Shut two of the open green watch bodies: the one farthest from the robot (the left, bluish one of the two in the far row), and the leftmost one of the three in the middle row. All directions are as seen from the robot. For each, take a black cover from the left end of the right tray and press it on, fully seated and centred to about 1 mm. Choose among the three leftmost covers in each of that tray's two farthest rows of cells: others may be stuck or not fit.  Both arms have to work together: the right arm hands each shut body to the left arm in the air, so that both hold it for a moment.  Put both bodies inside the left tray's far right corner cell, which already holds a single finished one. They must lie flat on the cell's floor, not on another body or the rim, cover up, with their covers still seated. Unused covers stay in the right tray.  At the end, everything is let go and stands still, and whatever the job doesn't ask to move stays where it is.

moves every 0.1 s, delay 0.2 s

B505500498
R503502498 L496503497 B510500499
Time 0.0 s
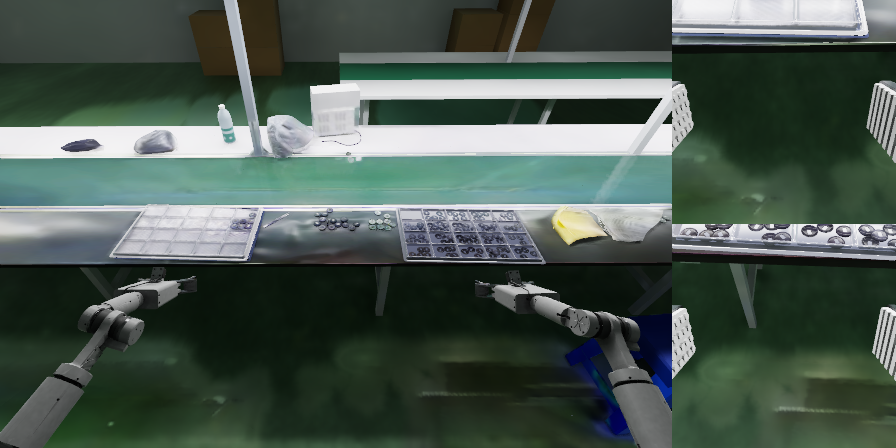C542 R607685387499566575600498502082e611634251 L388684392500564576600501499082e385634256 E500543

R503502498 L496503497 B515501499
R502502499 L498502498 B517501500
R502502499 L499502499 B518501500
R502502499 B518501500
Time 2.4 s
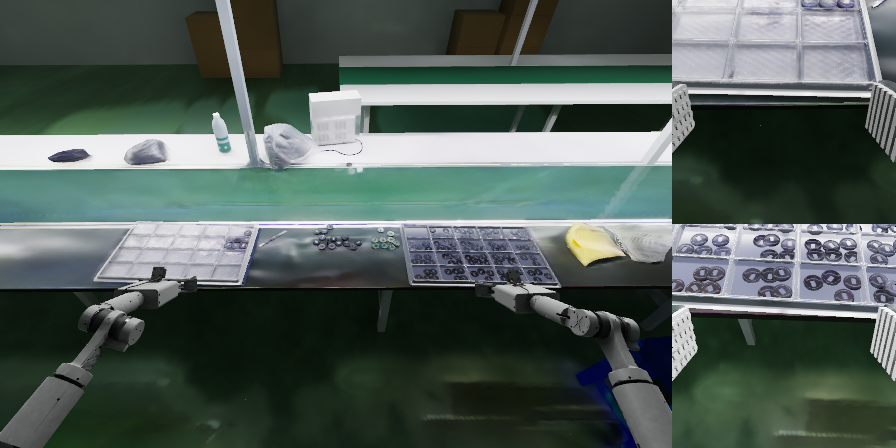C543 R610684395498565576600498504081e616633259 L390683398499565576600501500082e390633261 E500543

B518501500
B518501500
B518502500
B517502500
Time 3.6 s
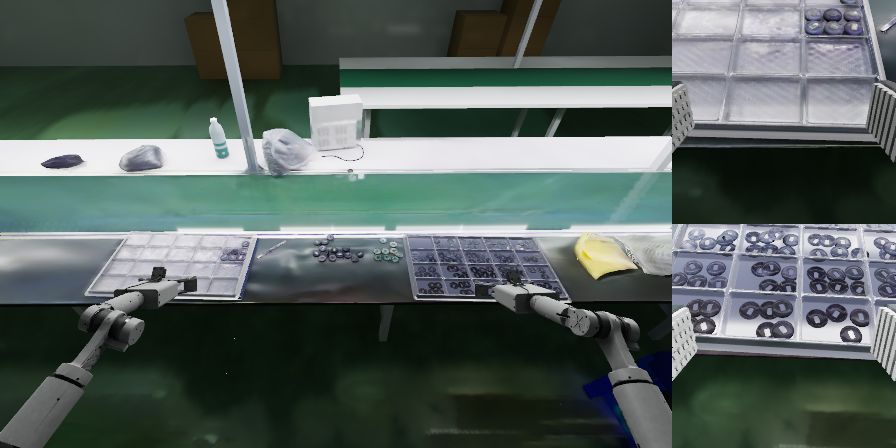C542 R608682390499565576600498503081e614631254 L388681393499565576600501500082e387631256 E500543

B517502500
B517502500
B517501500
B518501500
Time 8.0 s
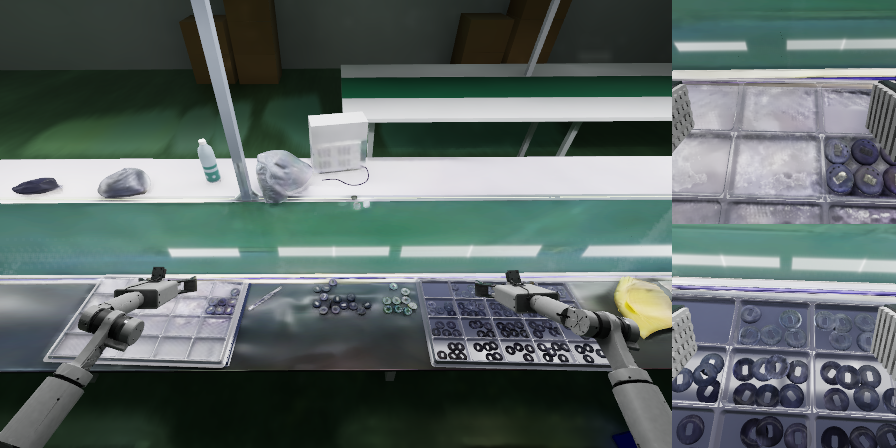C542 R610683393499565576600498503081e615632257 L390682396499565576600501500082e389631259 E500543

B517502500
B517502500
B517501500
B518501500
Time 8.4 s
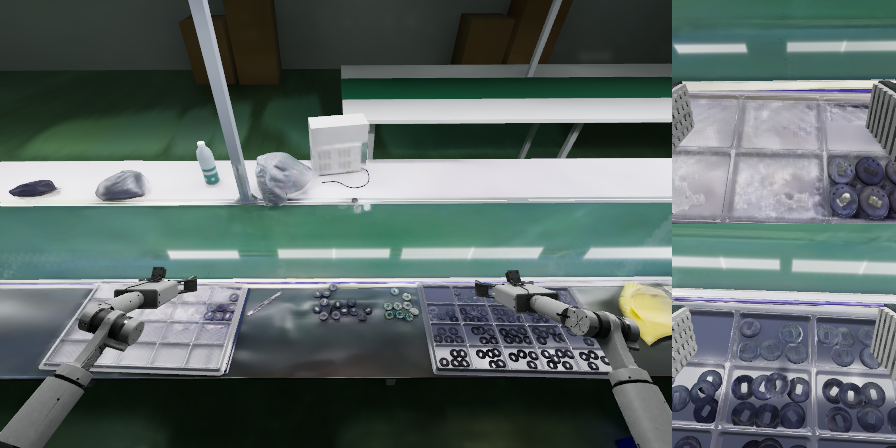C542 R612680390499565576600498503081e618629253 L392679392499565576600501500082e391629255 E500543

B518501500
B518502500
B518502500
B517502500
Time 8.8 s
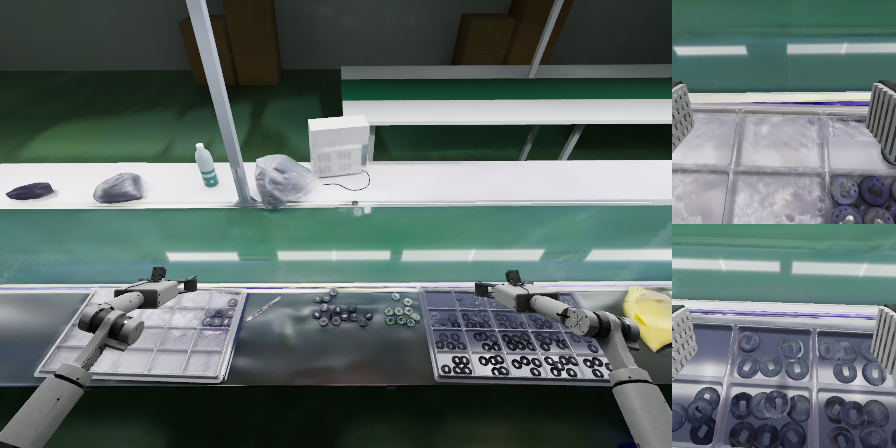C542 R607682393498565576600498504081e613631256 L387681394499565576600501501082e387630257 E500543

B517502500
B517501500
B517501500
B518501500
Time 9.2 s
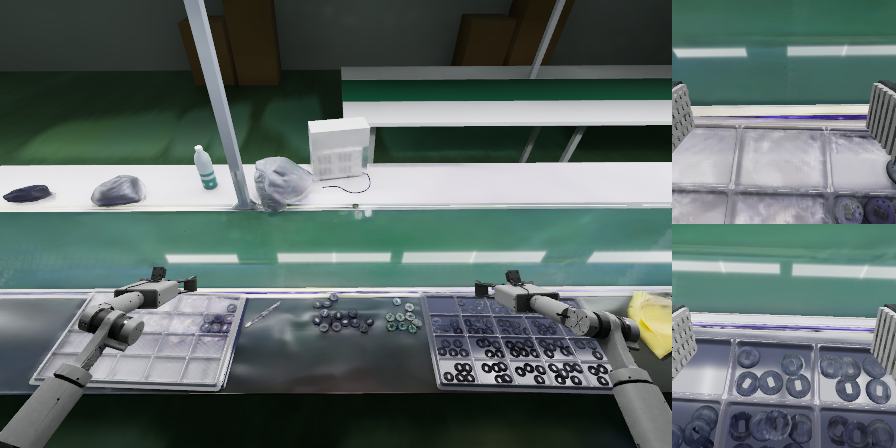C542 R611682389499565576600498503081e617631253 L392681392499565576600501500082e391631255 E500543

B518502500
B518502500
B518502500
B517502500
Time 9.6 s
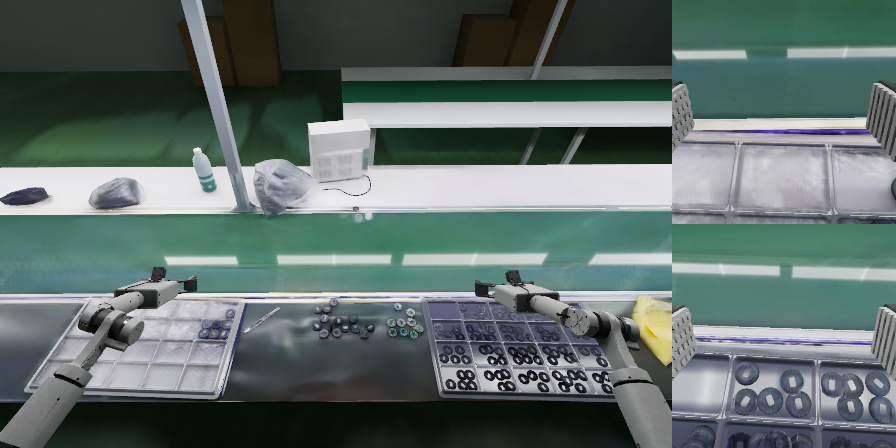C543 R608684388499565576600498503081e613633252 L389683392499565576600501500082e387632255 E500543

B517502500
B517501500
B517501500
B518501500
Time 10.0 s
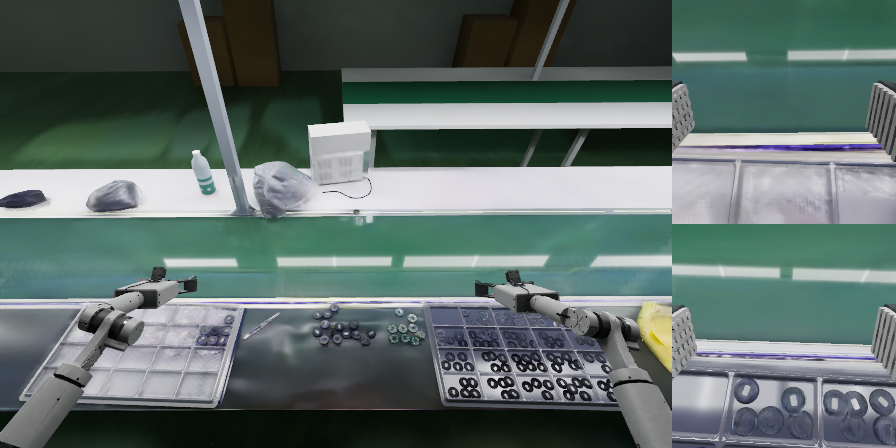C543 R608684391499565576600498503081e613633255 L388683394499565576600501500082e387632257 E500543

B518502500
B518502500
B518502500
B517502500
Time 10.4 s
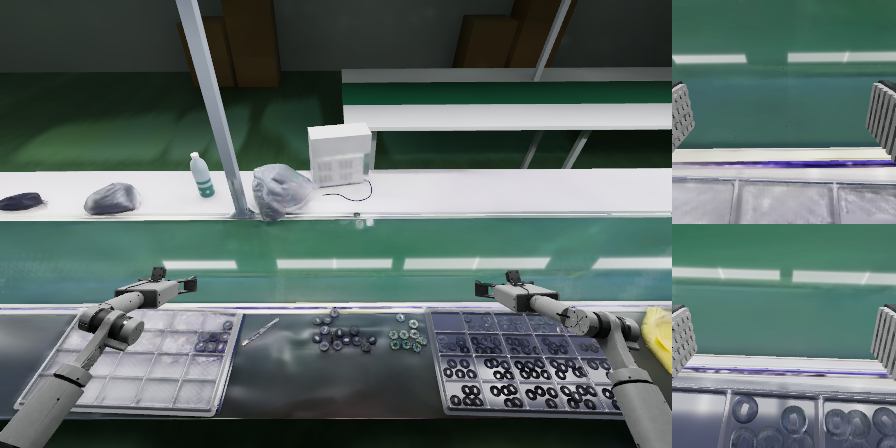C543 R608682391498565576600498504081e614631255 L388681393499565576600501500082e388631256 E500543

B517501500
B517501500
B518501500
B518502500
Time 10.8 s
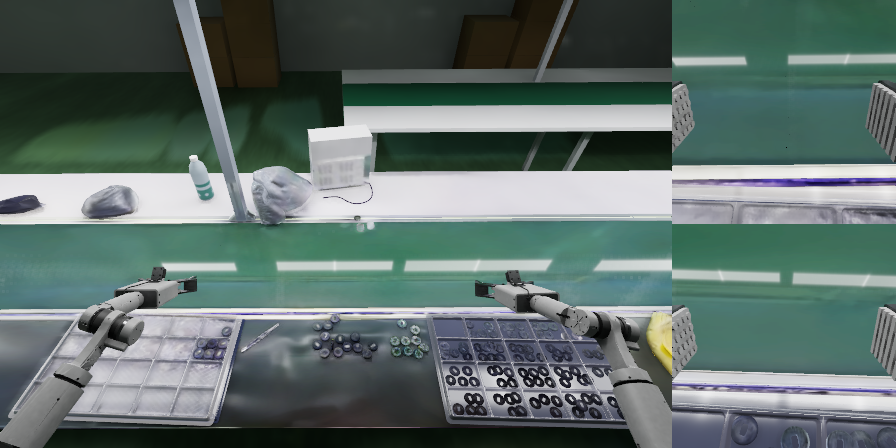C543 R607685394498565576600498504081e613634258 L387684396499565576600501500082e386634259 E500543

B513502500
B508501500
hold
hold
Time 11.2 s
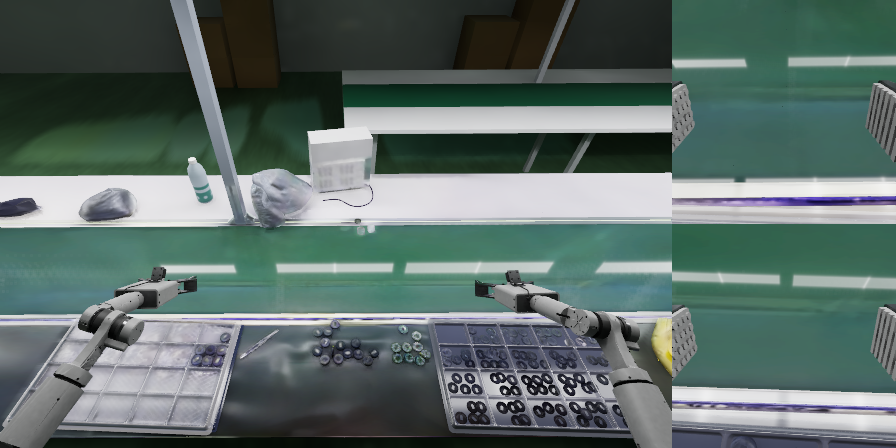C543 R608685390498565576600498504081e615634253 L388684390498565576600501501082e388634253 E500543

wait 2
R497503499499498499500e500500501
R489509496495494496500e500500505
R480517491491488493500e500500511
R472523486488482490500e499499515
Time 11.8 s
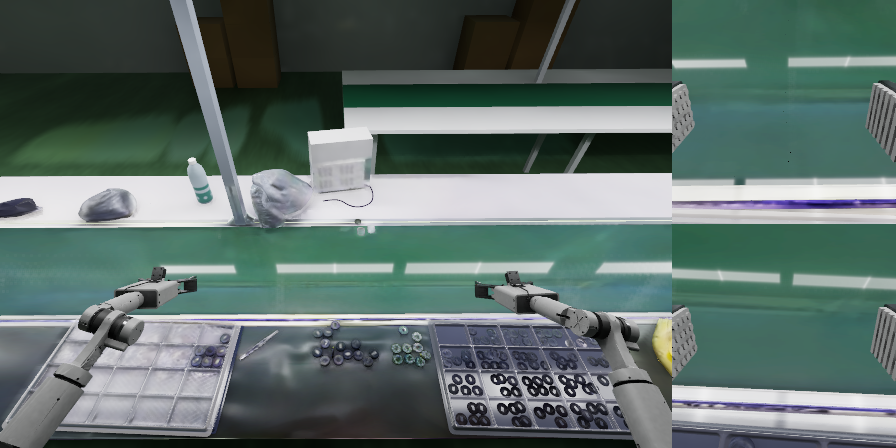C543 R606688385498569573600496507081e613634252 L388684390499565576600501500082e387634254 E500543

R468527480486478488500e499498519
R467526476484474486500e499498522
R469524470482471485500e499497526
R473520466483469486500e499496526
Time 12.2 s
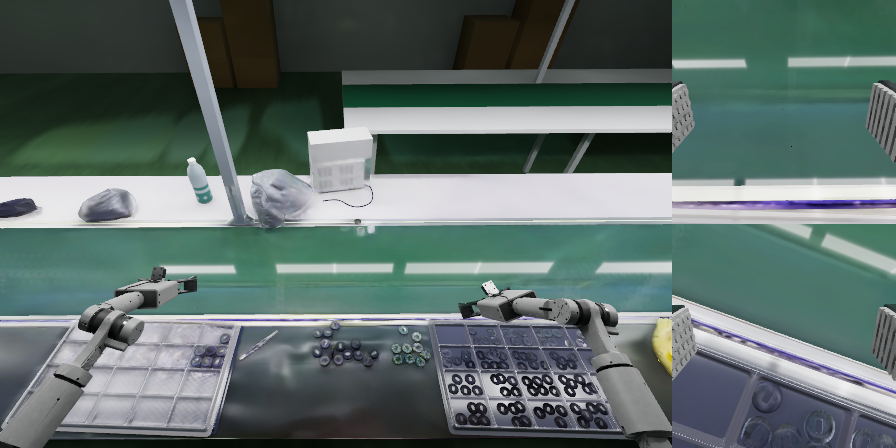C543 R592700376490584553589483543081e613633259 L388684390499565576600501500082e387634254 E500543

R480516464483468486500e498495525
R487511462483469487500e498494525
R492504465484472489500e498494524
R498500469485475491500e498494522
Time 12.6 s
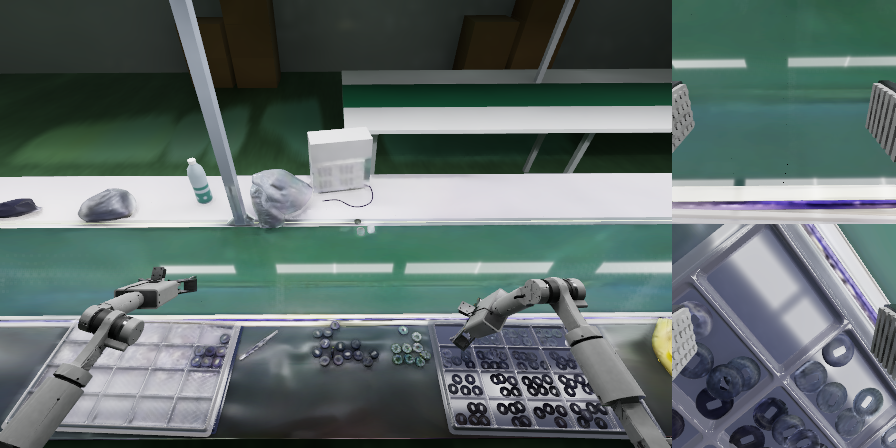C543 R583708359491597523553485584081e612631270 L388684390499565576600501500082e387634254 E500543

R501498475488479493500e498495517
R502497482491485495500e499496512
R501498490495492497500e499498508
R500499497499497499500e500499502
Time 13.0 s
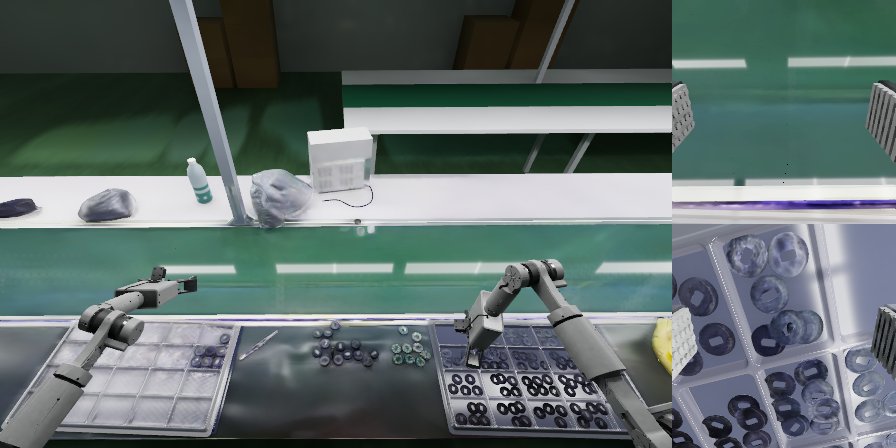C543 R583708348498600503525498597081e611630277 L388684390499565576600501500082e387634253 E500543

R500499500
R501500500
hold
hold
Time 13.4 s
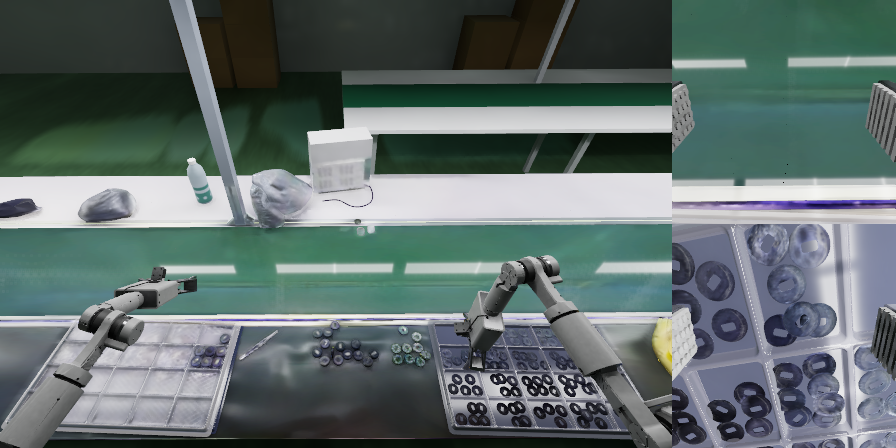C543 R583707346500600500520500598081e611629279 L388684390499565576600501500082e387634253 E500543

hold
R500503501500497500476 L500500500500500500480
R499505502500493500476 L500500500500500500480
R500506502500493500482 L500500500500500500485
R501503501500496500500 Le485497500
R500503501500496500505 Le482496500
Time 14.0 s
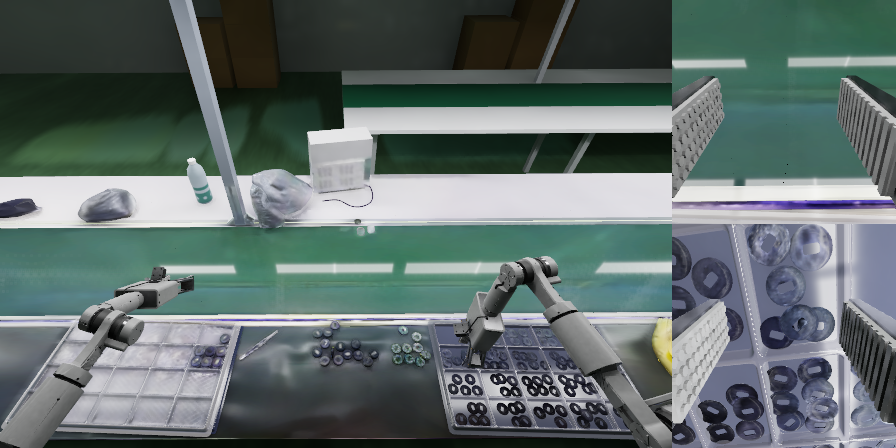C543 R583709347500600500512500599052e612629279 L388684390499565576600501500057e386634254 E500543

R500504502500495500500
R500504501500495500500
R500504501500495500500
R500503501500497499500 Le484496501
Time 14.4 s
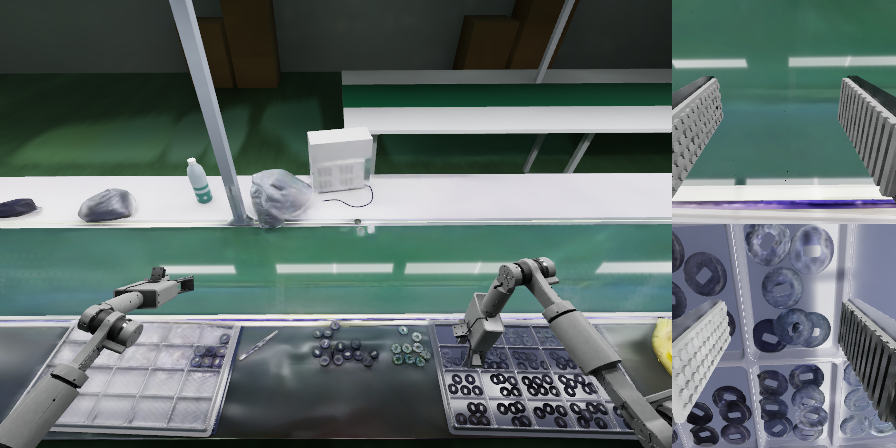C543 R583710347499600500505500600055e613628280 L388684390499565576600501500059e382633254 E500543

R500503500 Le483496501
R499504500
R499504500
R499504501
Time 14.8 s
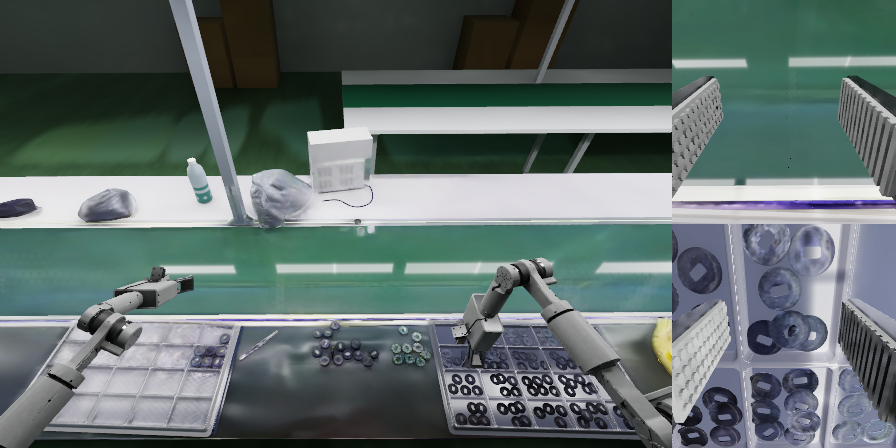C543 R584712347500600501502499600055e613628280 L387684390499565576600501500059e380632254 E500543

R498504500
R498504500 Le487496501
R499504500 Le487496501
R499503500
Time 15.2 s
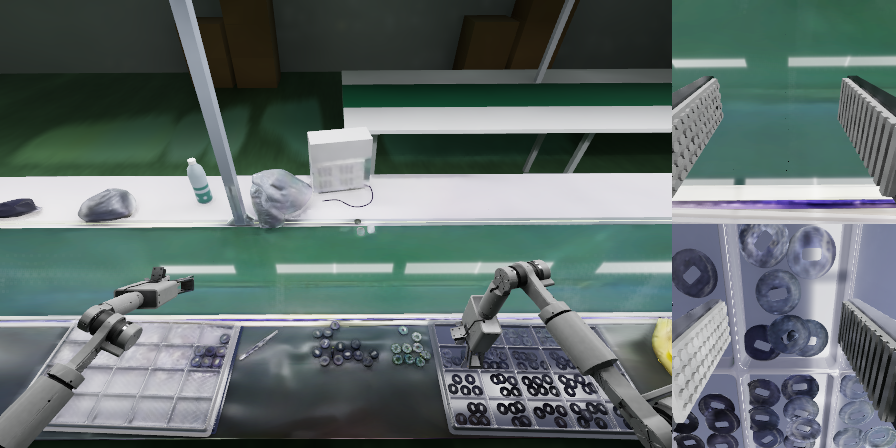C543 R583714348500600500502500600055e613628280 L388684390499565576600500501059e379632254 E500543

R499502500
hold
hold
hold
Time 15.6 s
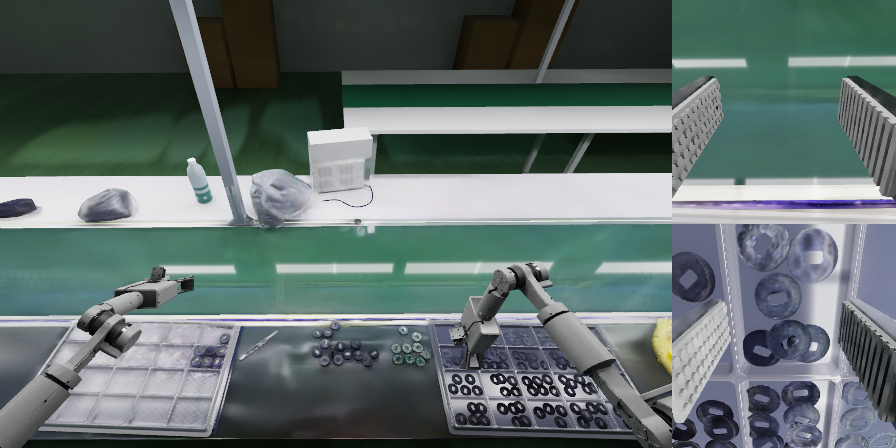C543 R583714348500600500502500600055e612628281 L388684390499565576600501500059e377631254 E500543

hold
hold
hold
hold
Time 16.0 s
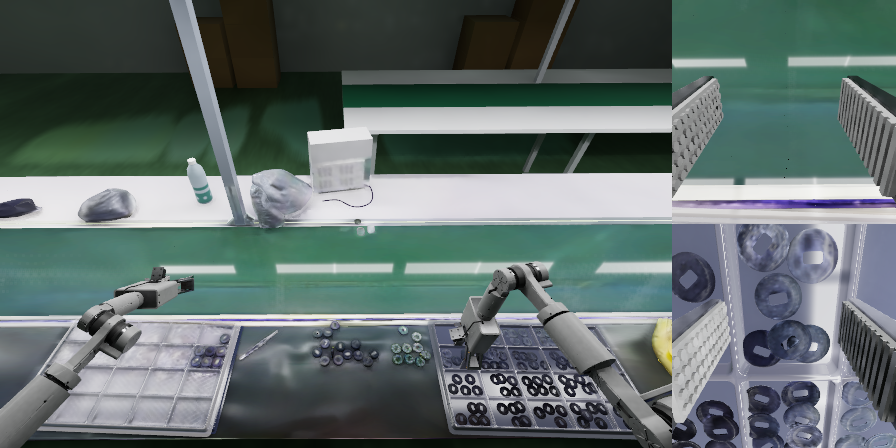C543 R583714348500600500502500600055e612628281 L388684390499565576600501500059e377631254 E500543

L502503496e502501496
L509510485500500501500e507502485
L519519471501499501500e513503472
L530524460e518503462
L539524454501502500500e522501457
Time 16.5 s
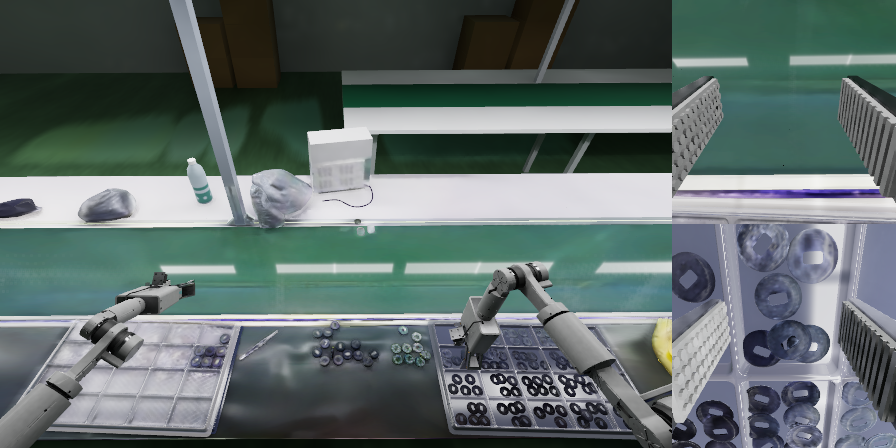C543 R583714348500600500502500600055e612628280 L391688385498563577600502501059e379632248 E500543

L543520453502503499500e523498456
L543516455501502498500e522496461
L537511464500502498500e518496470
L524506478e511497482
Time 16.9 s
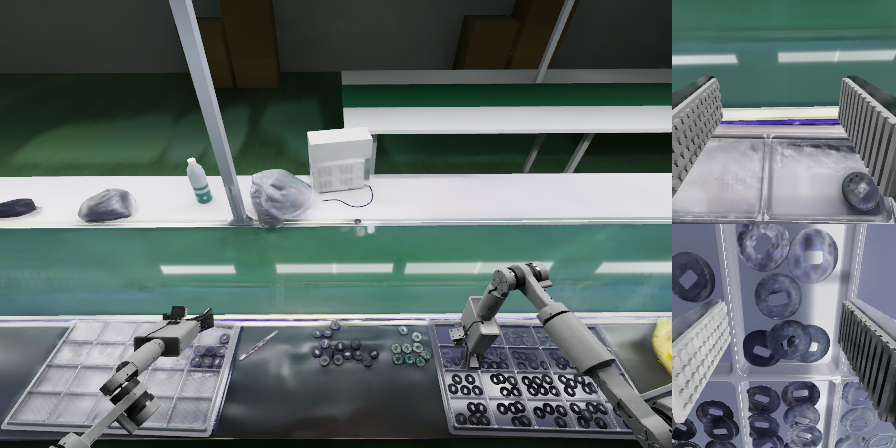C543 R583714348500600500502500600055e612628280 L406695368500561579600501499059e386632233 E500543

L510502491e505499493
L502500498
hold
hold
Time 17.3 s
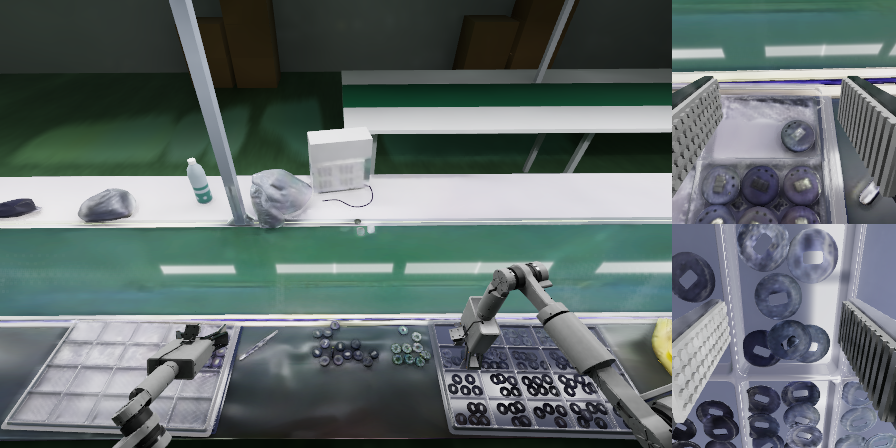C543 R583714348500600500502500600055e612628281 L416697360503562579600499497059e391631226 E500543

hold
R498501501500500500478
R497502501499500500478
R497502501500500501485
R499503501
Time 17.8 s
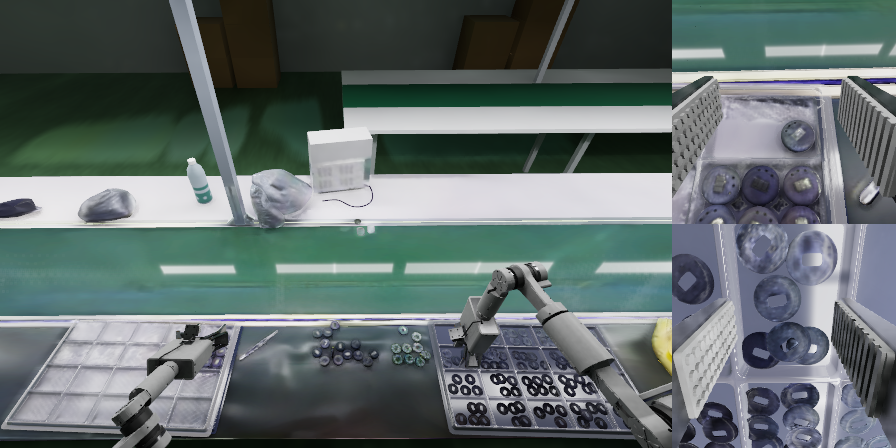C543 R582715348500600500502500600030e612628281 L416697360503562579600499497059e391631226 E500543

R500504499
R500504499
R500503500
R500503500499500500509
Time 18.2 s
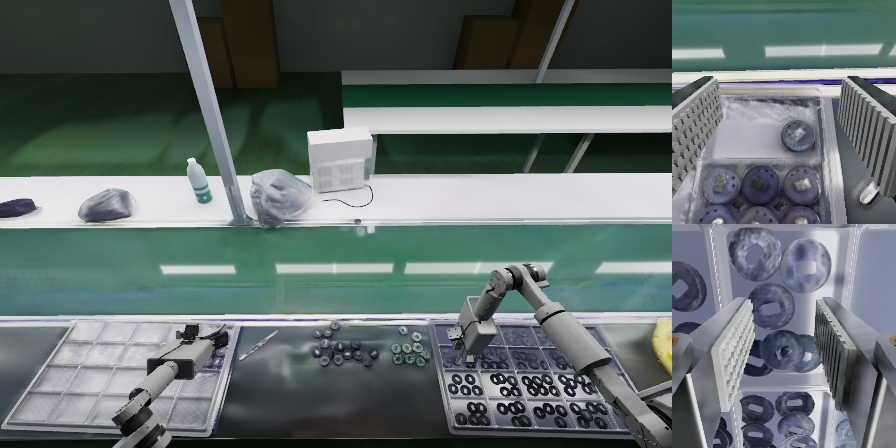C543 R582716349500600501502499600031e611628281 L416697360503562579600499497059e391631226 E500543

R500503500500500500509
R500503500500500500507
R500504500
R500504500
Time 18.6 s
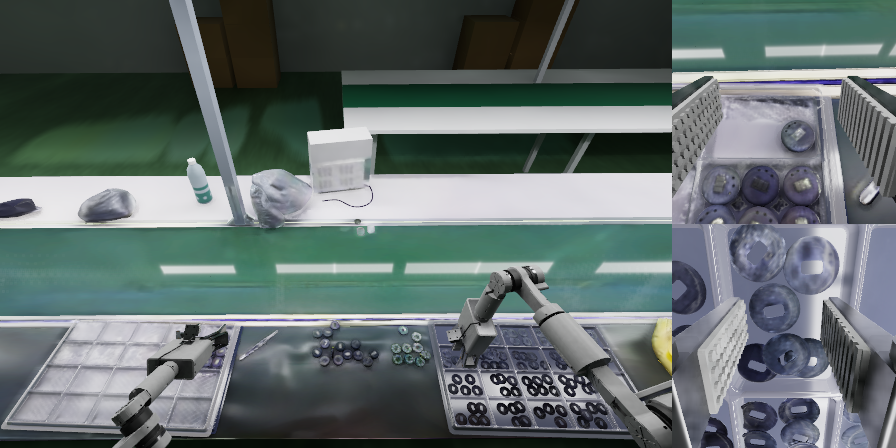C543 R582717348499600500502500600039e611628281 L416697360503562579600499497059e391631226 E500543

R500503500
hold
hold
hold
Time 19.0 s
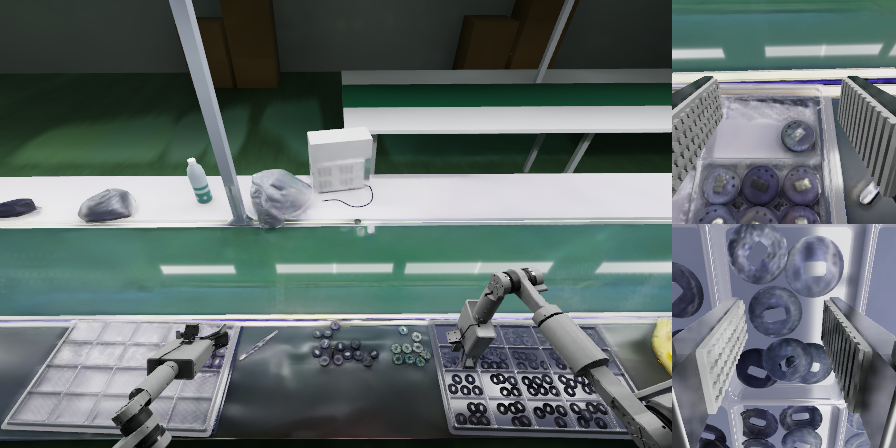C543 R582719348499600500502500600039e611628281 L416697360503562579600499497059e391631226 E500543

hold
hold
R500501500
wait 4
R500501500500500500493
R500500500500500500493
R500500500500500500494
hold
hold
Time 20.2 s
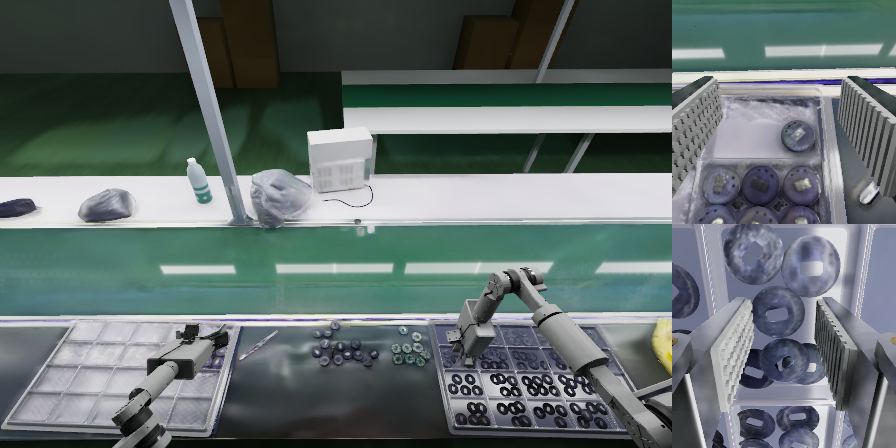C543 R582719348499600500502500600031e610628281 L416697360503562579600499497059e391631226 E500543

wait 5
R500500500500500500494
R500500500500500500494
hold
hold
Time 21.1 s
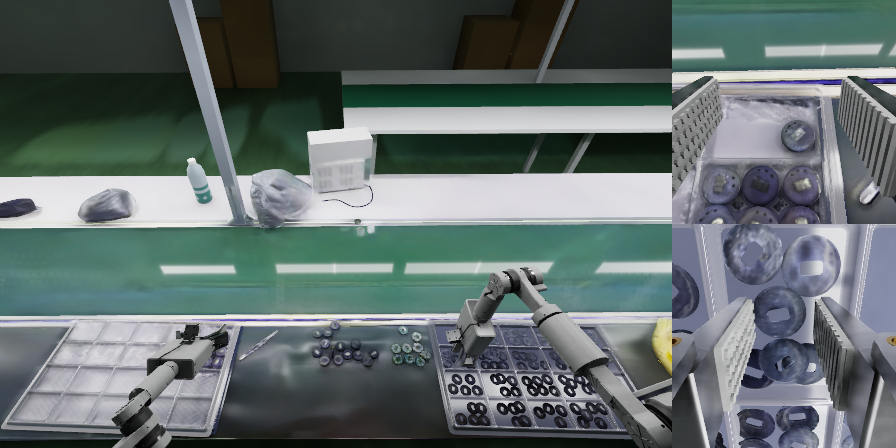C543 R582719348499600500502500600028e610628281 L416697360503562579600499497059e391631226 E500543

hold
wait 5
R500500500500500500508
R500500500500500500508
R500500500500500500506
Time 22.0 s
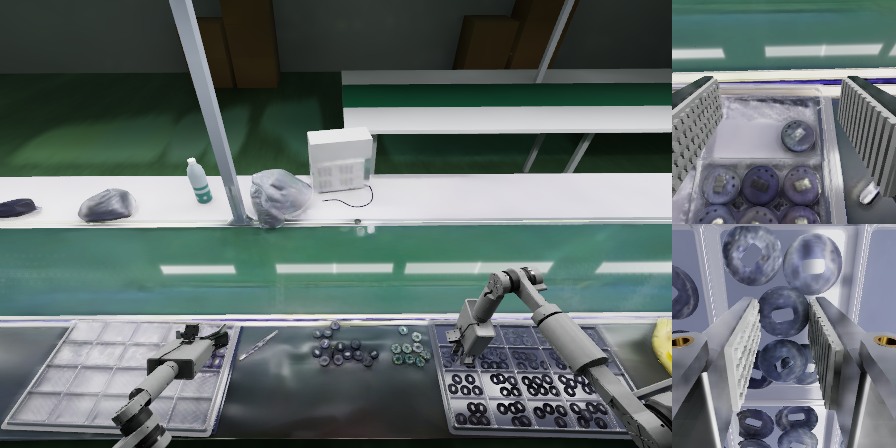C543 R582719349499600500502500600026e610628281 L416697360503562579600499497059e391631226 E500543

hold
hold
hold
hold
R500501500
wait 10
R500501500500500500495
R500501500500500500495
hold
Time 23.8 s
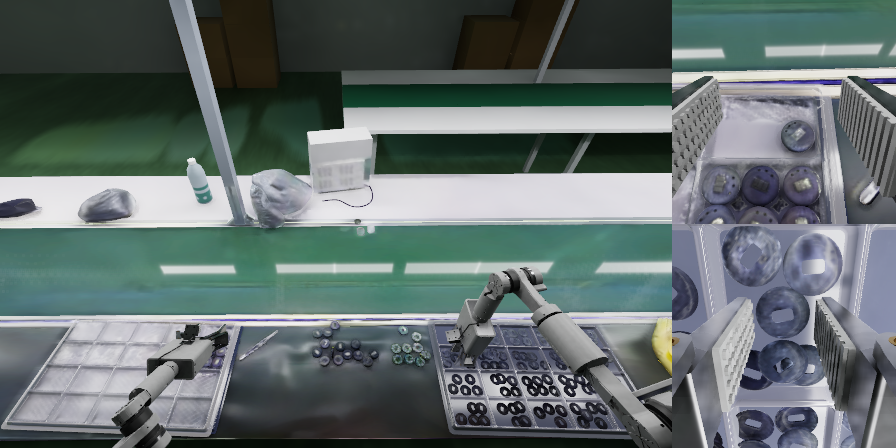C543 R582719349499600500502500600031e610628281 L416697360503562579600499497059e391631226 E500543

hold
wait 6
R500500499500499499507
R500500499500500499507
R500500500500500500506
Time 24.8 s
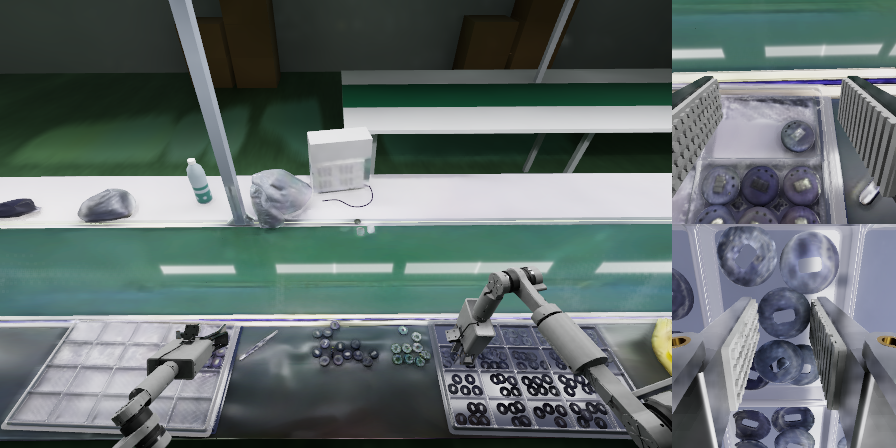C543 R582719349500600501502499600027e610628282 L416697360503562579600499497059e391631226 E500543

hold
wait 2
R500500500500500500494
R500500500500500500494
R500500500500500500495
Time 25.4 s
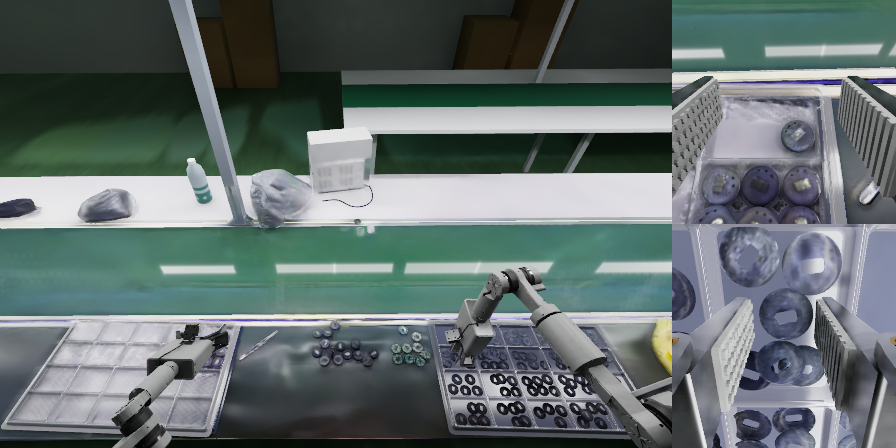C543 R581719349500600501502499600031e610628282 L416697360503562579600499497059e391631226 E500543

hold
hold
hold
hold
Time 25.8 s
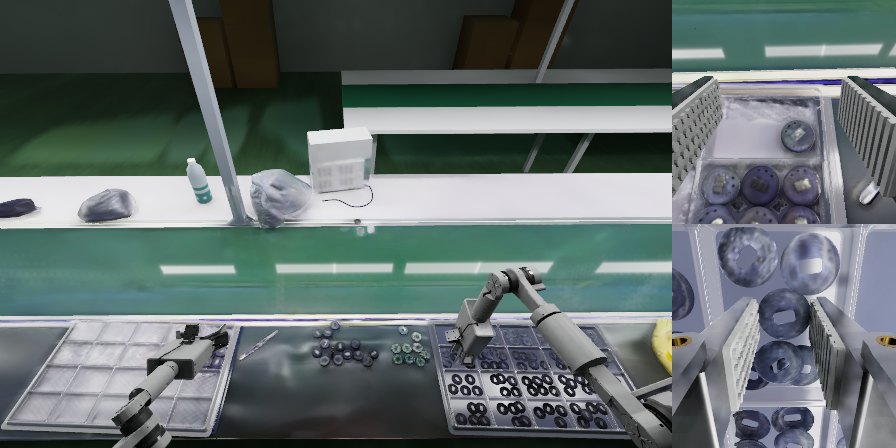C543 R581719349500600501502499600026e610628282 L416697360503562579600499497059e391631226 E500543

hold
hold
hold
R500500500500500500507
R500501500500500500507
R500501500500500500506
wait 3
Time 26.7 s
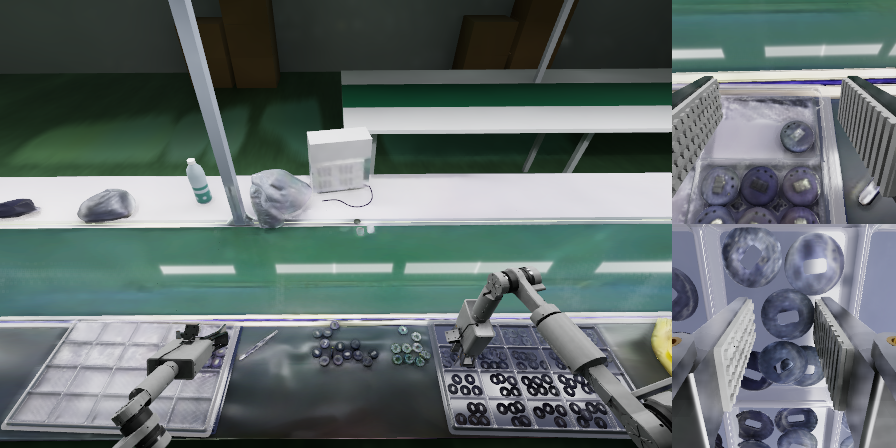C543 R581719349500600500502500600031e610628282 L416697360503562579600499497059e391631226 E500543

R500500500
R500499500
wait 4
R500500500500500499495
R500500500500500499495
R499500500500500500495
hold
hold
hold
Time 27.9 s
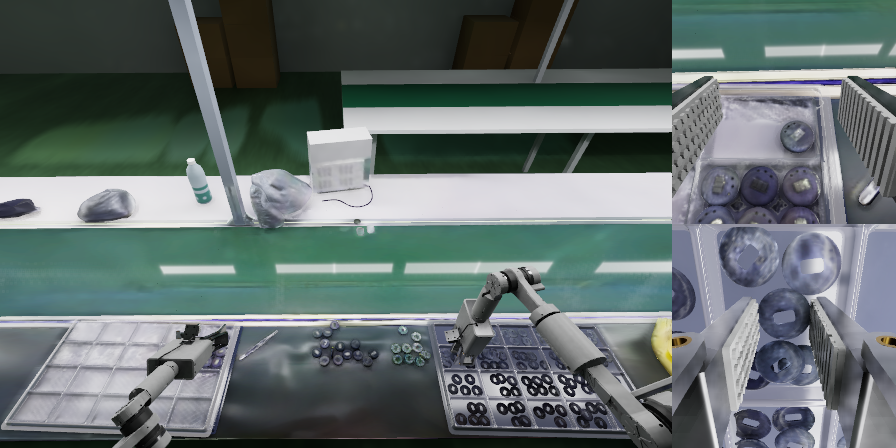C543 R581719349500600501501499600026e610628282 L416697360503562579600499497059e391631226 E500543

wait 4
R500500500500500500507
R500500500501500500507
R500500500500500500506
hold
hold
hold
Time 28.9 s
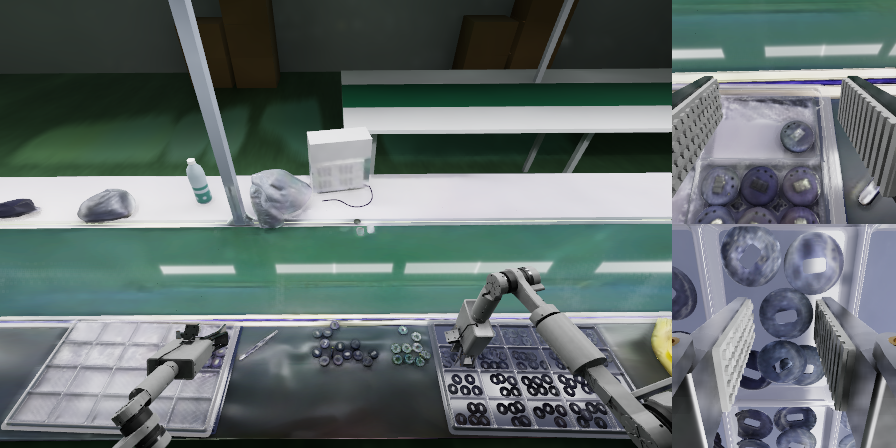C543 R581719349501600501501499600031e610628282 L416697360503562579600499497059e391631226 E500543

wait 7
R500501500
hold
hold
hold
hold
hold
R500501500500500500494
R500500501500500500494
R500500500500500500495
hold
hold
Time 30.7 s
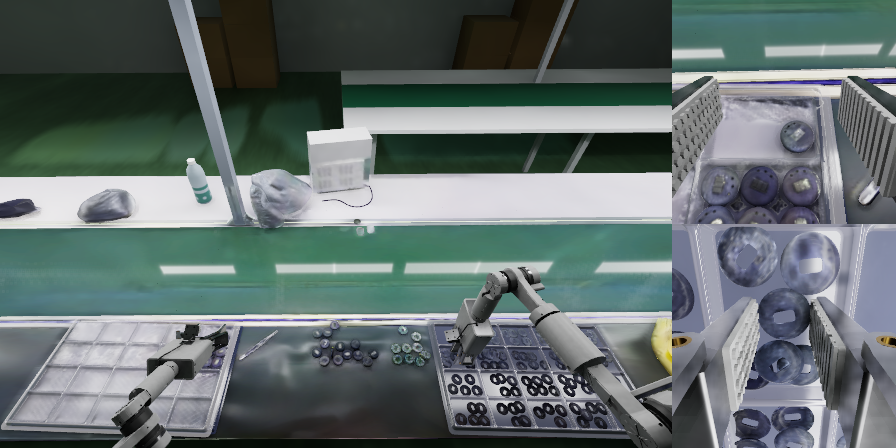C543 R581719349501600501502499600026e610628282 L416697360503562579600499497059e391631226 E500543

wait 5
R499500500
R497498500
R498492500
R499486500
R500491500
R500498501
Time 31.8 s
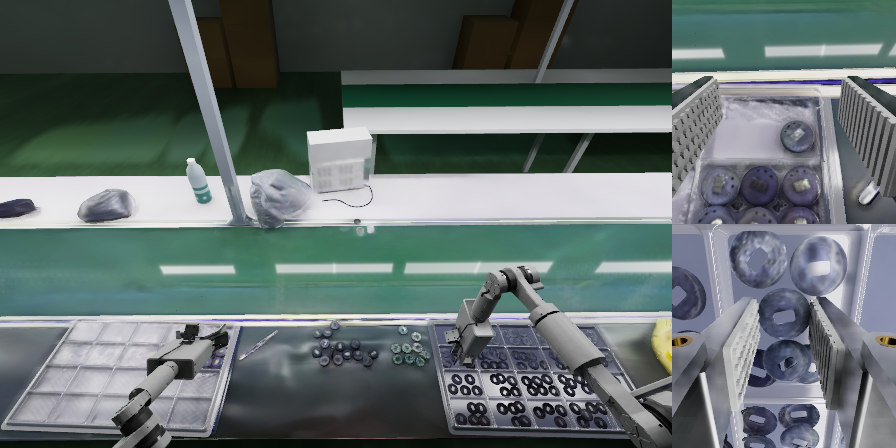C543 R580716348501600500501500600026e610628282 L416697360503562579600499497059e391631226 E500543

hold
hold
R506500500
R512500499
R508500500
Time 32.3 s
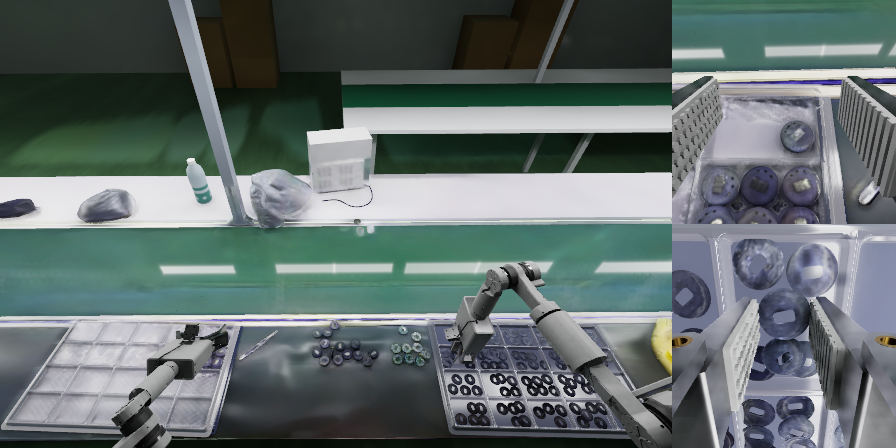C543 R581715348501600500501500600026e610628282 L416697360503562579600499497059e391631226 E500543

R507500500
R509501500
R510501500
R506502500
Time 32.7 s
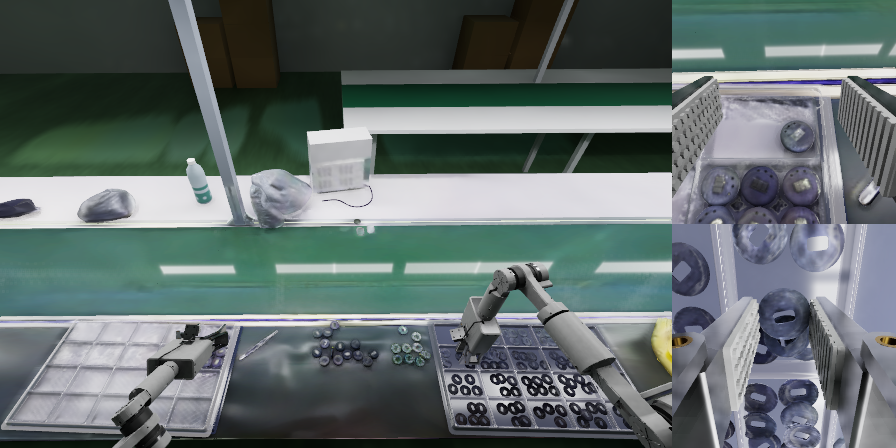C543 R584715348501600500501500600026e613628281 L416697360503562579600499497059e391631226 E500543

R503505500
R500505500
R500506499
R500503500
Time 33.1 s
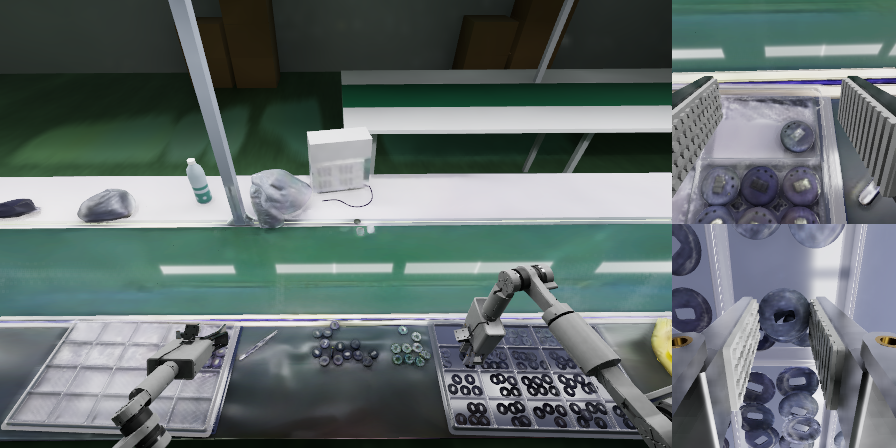C543 R587717348501600500501500600026e614628280 L416697360503562579600499497059e391631226 E500543

hold
R500500500500500500495
R500501500501500500495
R500500500501500500495
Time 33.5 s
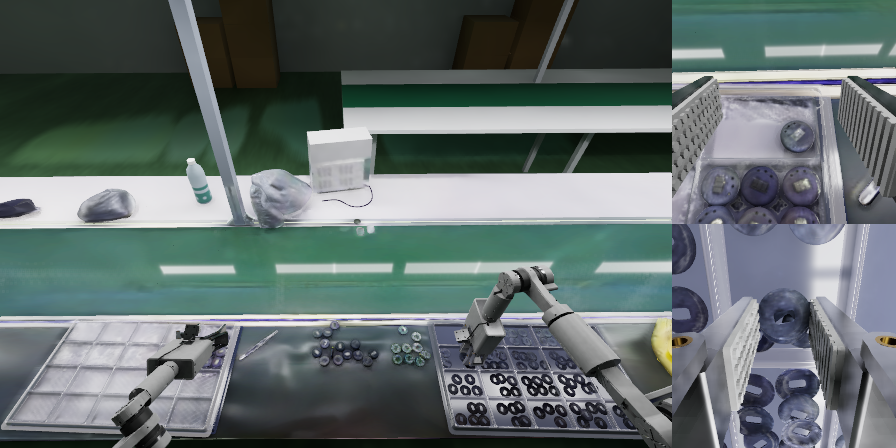C543 R587717348501600500502500600025e614628280 L416697360503562579600499497059e391631226 E500543

R500500499500500500508
hold
R500487501
R500474500
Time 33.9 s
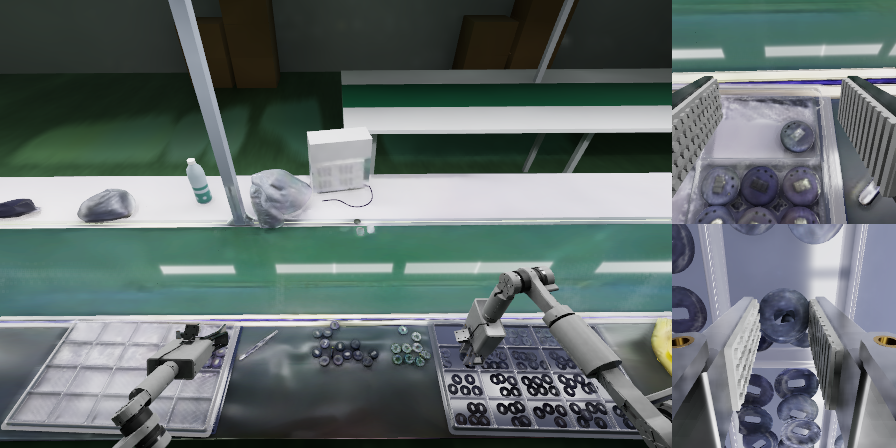C543 R587717348501600501502499600025e614628280 L416697360503562579600499497059e391631226 E500543

R500484501
R500497502
hold
hold
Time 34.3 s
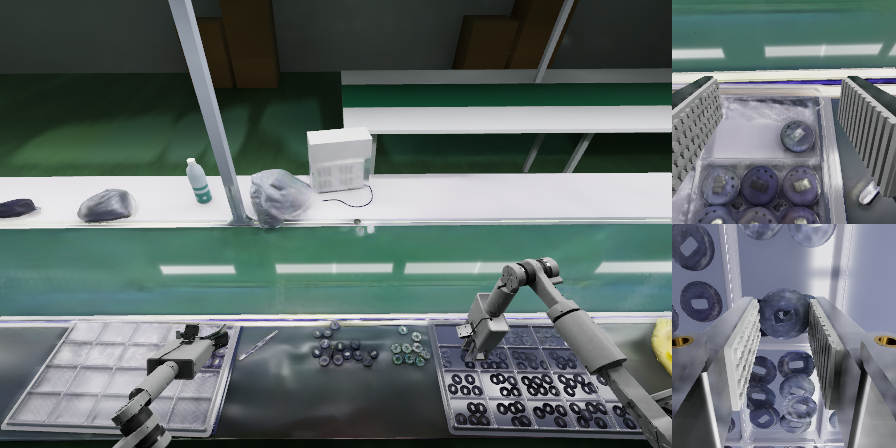C543 R587711348501600501501499600025e615628281 L416697360503562579600499497059e391631226 E500543

hold
R498500502500502500500e498500502
R493501508500507500500e492499507
R485502515500512501500e484498513
R477502521501517501500e477496519
R470502524501520501500e471494522
